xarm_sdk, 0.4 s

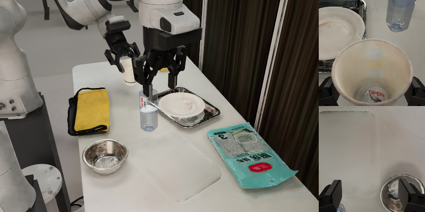R 416 -276 300, 0 0 -100, -94 -35 0, 60. L 426 194 138, 27 -70 -66, -94 -35 -1, 64. Camera 246 -867 645, 23 81 -54, 96 -27 0
right.set_servo_cartesian([415.6, -276.0, 299.8, 179.8, 0.1, -69.3])
right.set_gripper_position(602)
left.set_servo_cartesian([426.1, 194.3, 137.8, -179.5, -48.8, -69.8])
left.set_gripper_position(640)

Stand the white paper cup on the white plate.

right.set_servo_cartesian([415.2, -275.9, 299.3, 179.8, 0.1, -69.3])
right.set_gripper_position(603)
left.set_servo_cartesian([520.6, 121.3, 115.8, -180.5, -48.0, -68.8])
